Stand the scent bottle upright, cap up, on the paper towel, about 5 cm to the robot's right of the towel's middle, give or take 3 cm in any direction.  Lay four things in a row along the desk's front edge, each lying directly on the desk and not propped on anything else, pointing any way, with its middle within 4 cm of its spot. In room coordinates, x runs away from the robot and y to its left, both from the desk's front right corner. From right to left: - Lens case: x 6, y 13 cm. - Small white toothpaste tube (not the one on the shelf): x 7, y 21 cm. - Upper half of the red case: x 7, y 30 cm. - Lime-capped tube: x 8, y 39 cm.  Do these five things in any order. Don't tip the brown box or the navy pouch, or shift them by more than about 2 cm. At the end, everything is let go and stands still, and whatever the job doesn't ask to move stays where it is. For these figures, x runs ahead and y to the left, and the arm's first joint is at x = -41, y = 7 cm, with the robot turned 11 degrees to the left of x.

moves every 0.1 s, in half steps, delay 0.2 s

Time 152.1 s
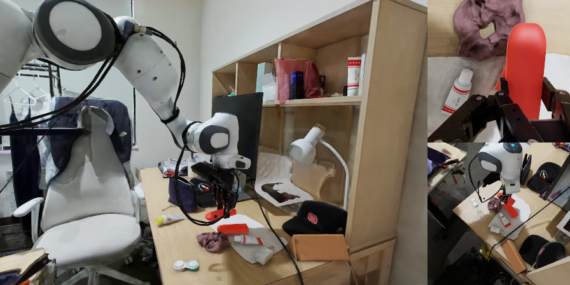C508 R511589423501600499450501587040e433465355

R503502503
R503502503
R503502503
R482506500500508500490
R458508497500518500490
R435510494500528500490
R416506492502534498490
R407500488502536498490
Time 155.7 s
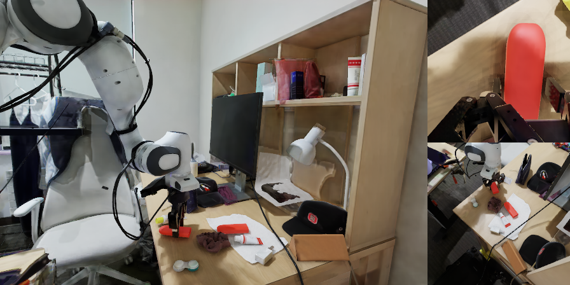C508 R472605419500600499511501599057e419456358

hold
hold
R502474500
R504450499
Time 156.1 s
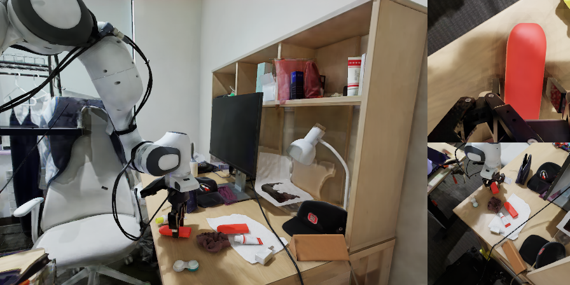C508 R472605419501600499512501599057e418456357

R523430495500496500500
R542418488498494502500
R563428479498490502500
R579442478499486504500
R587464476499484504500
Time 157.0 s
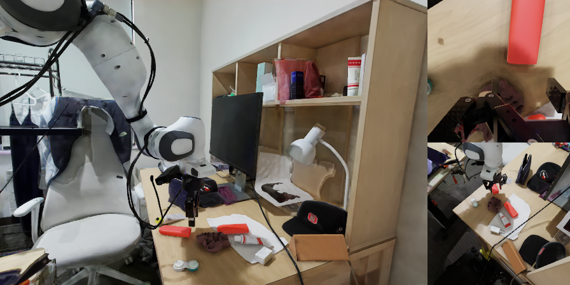C508 R489592415503600500507499600057e420454352

R596504488497482507500
R596504490497482507495
R598504490499482506495
R599502492499482506495
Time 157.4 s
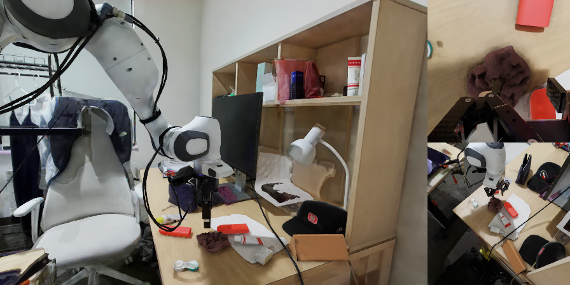C508 R501592413503600500501500600055e425457352

R598502490499482506500
R571502496499486506500
R567502497499486506500
R559502499499486506500
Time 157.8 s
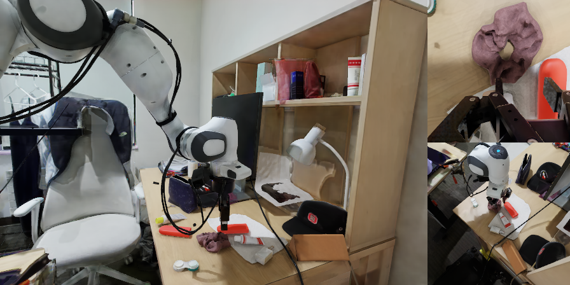C508 R514592410503600500495500600050e431462353

R559500499499486504500
R547498498499490504500
R542498496499490504500
R538498495499490506500
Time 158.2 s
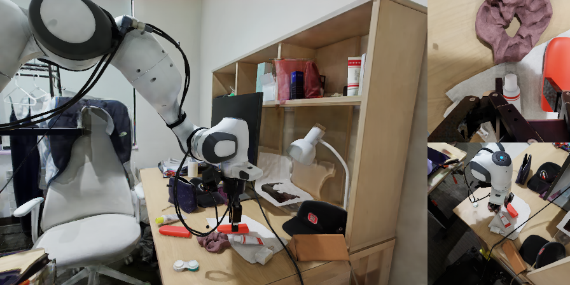C508 R521592410503600500492501600050e435465353

R537498493499490506500
R536498494499490506500
R534498494499492504500
R532498497499492504500
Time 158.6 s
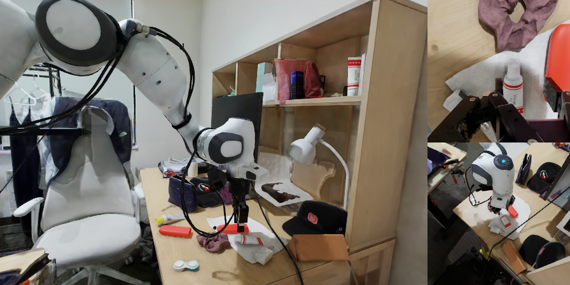C508 R525592409502600499490501599050e437468353

R530498495499492504500
R528498496499492506500
R521496495499492506500
R517496494499492504500
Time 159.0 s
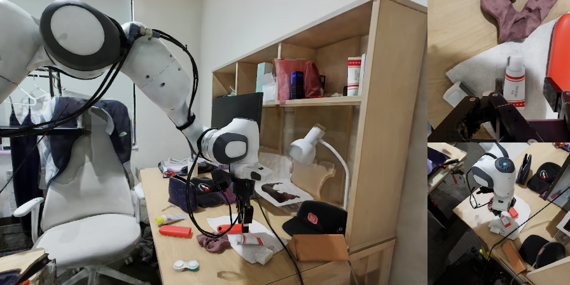C508 R528593409503600499489501599050e438469353

R514496497501492504500
R509496496501494504500
R509496496501494504500
R509496496501494504500
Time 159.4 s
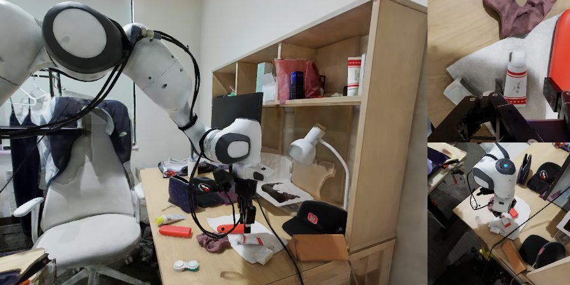C508 R529593409502600499488501599050e439470353

R508496498501496504500
R504498501
R501500504
R497502505
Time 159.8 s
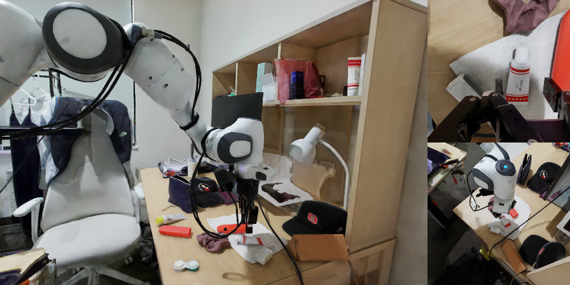C508 R530592408501600499486501599050e439471353

R497502505
hold
hold
hold
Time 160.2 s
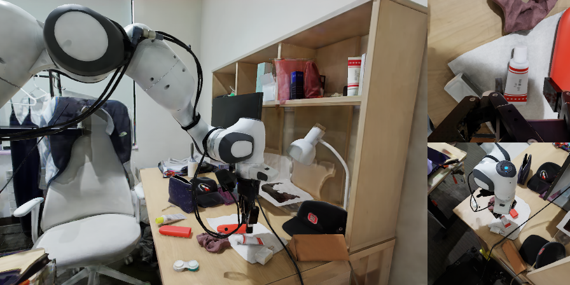C508 R530593408501600500486500599050e440471353

hold
R504514501
R507532503498504500500
R507550503
R509564502
R504562501
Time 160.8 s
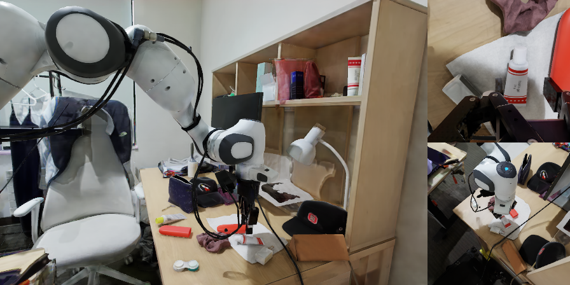C508 R530595408500600500486500599050e441473353

R504556501
R507536503501504496500
R509520502501504496500
R511506504501504494500
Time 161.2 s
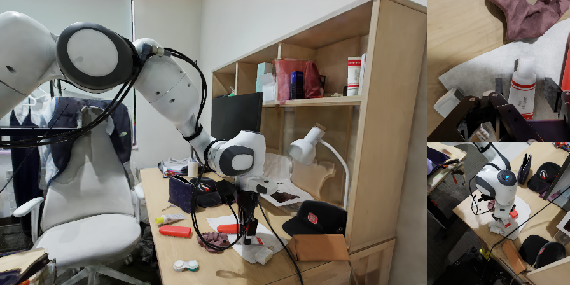C508 R529604408498600499486501599050e443477354

R511500504503504493500
R511500504501504494460
R509500502501504496460
R506502499501504496460
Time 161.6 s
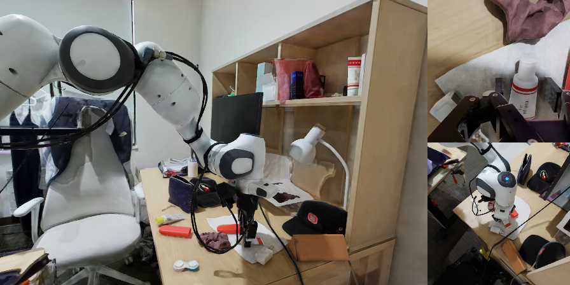C508 R529604408499600499486501599047e444478355

R504502499499504496462
R502502498500502498467
R497502497498502498467
R497490497498500498467
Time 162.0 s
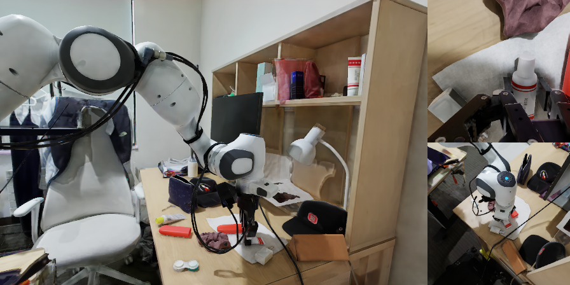C508 R530604409500600500488500599032e444478355

R497476497
R495454497
R493434495
R482426494
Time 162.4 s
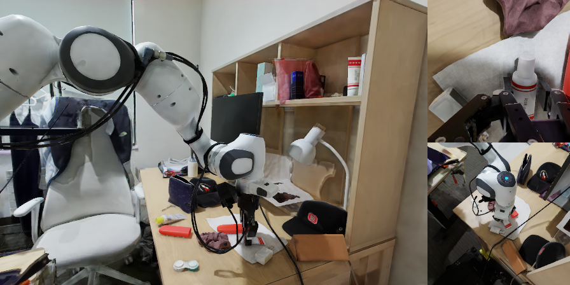C508 R531604409501600500488500599032e443477355

R469426491
R466444487
R466462485497500505490
R470478486497500505490
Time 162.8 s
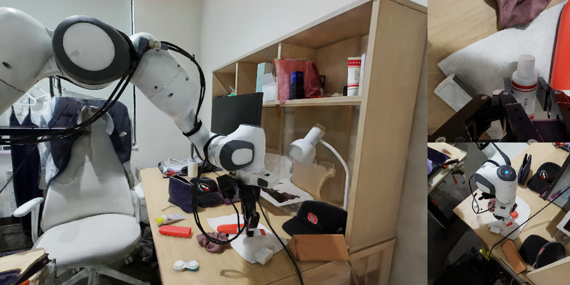C508 R531595410502600501488499599032e441474354

R474486485497500505490
R479488488497500505490
R481486490
R484484491
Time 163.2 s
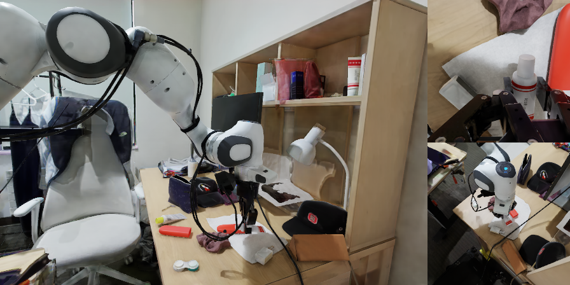C508 R530595409502600501488500599032e440471353

R488486492
R491492496
R496498499
hold
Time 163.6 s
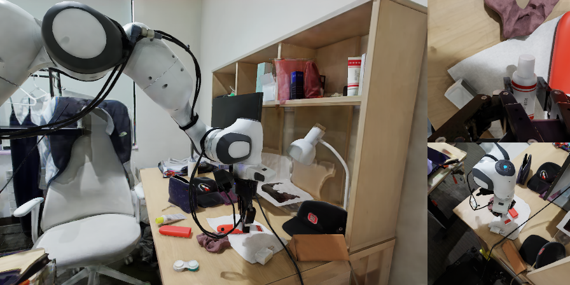C508 R528592408501600500488500599032e439470353

R500504502
R503504503
R503504503
R505502503
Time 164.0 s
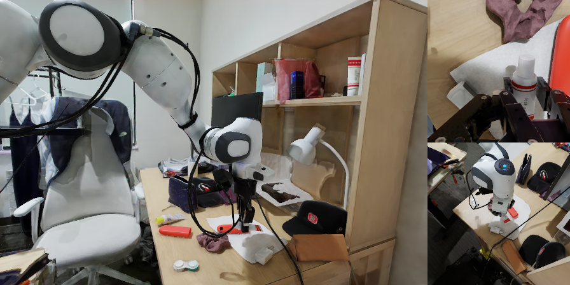C508 R527592408500600499488501599032e438469353

R505502503
R505502503
R505502503
R505502503
R479496499500510500490
R454490496500524500490
R426488490500534500490
R406482485500540498490
R395480481502544498490
R390480476501546496490
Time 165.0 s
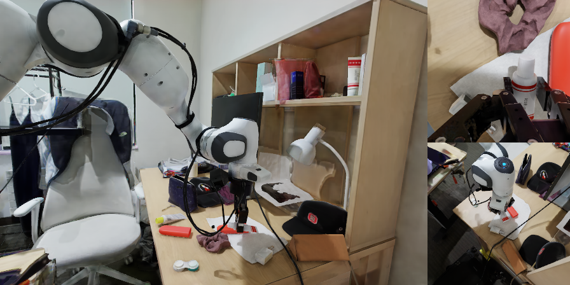C508 R521593408499600499502501600032e435466353

R387482473501548496490
R387486471501548496490
R385488471502546498490
R387488473502546498490
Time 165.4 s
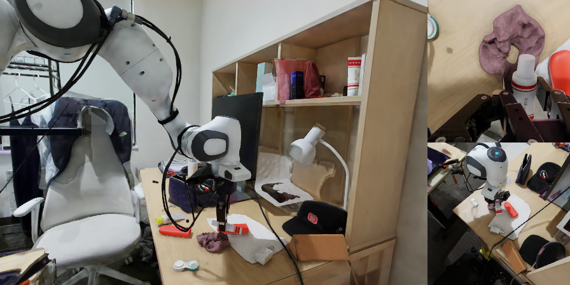C508 R507591407499600499526502597032e427459352

R387490473502546498490
R389494474502546498490
R395506479501546496490
R403514481503546495490
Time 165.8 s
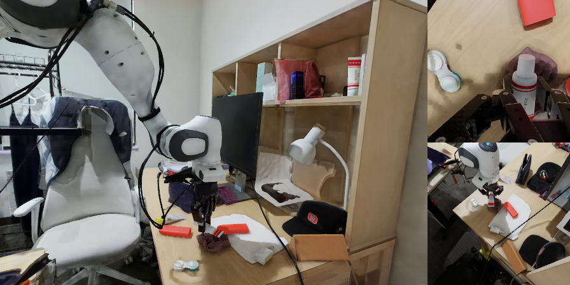C508 R492592404498600498547502588032e419453350

R431512485503534495490
R448522487503528497490
R465528490503524497490
R473534492502524498490
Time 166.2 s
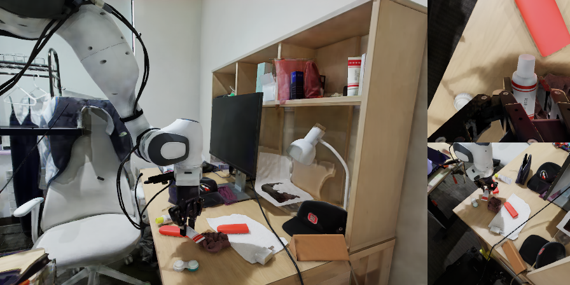C508 R481595403499600498564502577032e415450350

R478534495502520498490
R485534497502514498490
R490532500502506498490
R494530499
